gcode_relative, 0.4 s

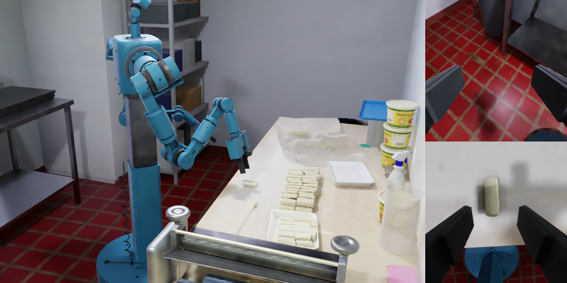R 374 -407 81, 21 -19 -96, -68 -74 0, 46. L 519 420 -71, 72 1 -69, 0 -100 -1, 72. Base. Head 0 37. Camera -384 -2077 876, 32 88 -34, 94 -34 0

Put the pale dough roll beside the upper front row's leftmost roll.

T1 G91 G1 X0.0 Y0.0 Z0.0 A0.0 B0.0 C0.0 S44.3
M100 (base) 0.9 0.5 0.2
